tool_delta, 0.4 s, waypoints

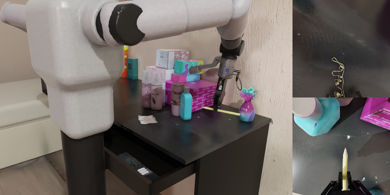R 286 354 976, -10 99 7, 56 0 83, 8. L -247 357 1358, 29 91 29, 73 -1 -69, 59. Camera 411, 0 30 95, 100 0 0

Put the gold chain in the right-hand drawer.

R500500500500500500492 L501491503501500499501
